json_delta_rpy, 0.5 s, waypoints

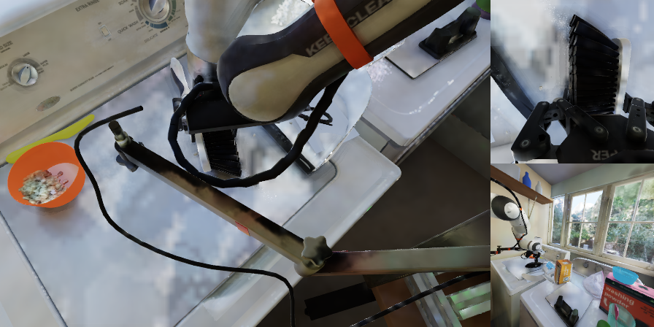R 531 -393 15, 13 2 -99, 99 -6 13, 72. Camera 566 -62 533, -13 -44 -89, -96 28 0

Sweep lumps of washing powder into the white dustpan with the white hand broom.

{"arm": {"position": {"x": -32.9, "y": 7.5, "z": 20.1}, "rotation": {"roll": 0.5, "pitch": 0.8, "yaw": 8.8}, "grip": 0.38}}
